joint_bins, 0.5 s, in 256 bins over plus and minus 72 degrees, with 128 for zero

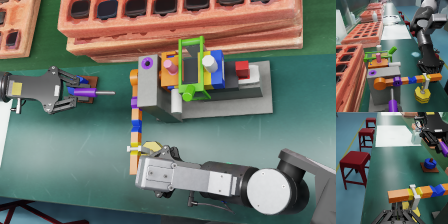R joints 2 56 -61 -123 21 1 18, 175 60 122, 10 93 -35, 99 -11 0, 1. L joints -43 81 77 -99 -51 -22 -57, 307 178 169, 2 -90 -43, -100 -1 -3, 17. Camera 149 -197 696, 21 34 -92, 8 -94 -34

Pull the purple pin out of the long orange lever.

127 126 127 133 126 124 129 4 91 98 115 101 182 215 103 0
